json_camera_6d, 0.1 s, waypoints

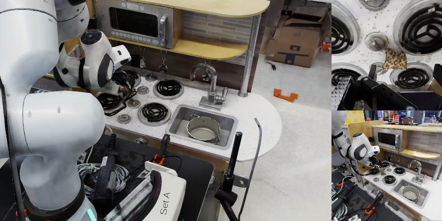R -184 -93 1399, 14 40 91, -94 -22 24, 84. Camera 974, 0 -73 -68
{"arm": {"position": [-0.184, -0.093, 1.399], "rotation": [-0.299, 0.890, -0.345, -0.944, -0.222, 0.244], "gripper": 0.084}}

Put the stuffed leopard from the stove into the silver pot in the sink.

{"arm": {"position": [-0.181, -0.095, 1.402], "rotation": [-0.309, 0.888, -0.340, -0.940, -0.230, 0.253], "gripper": 0.084}}
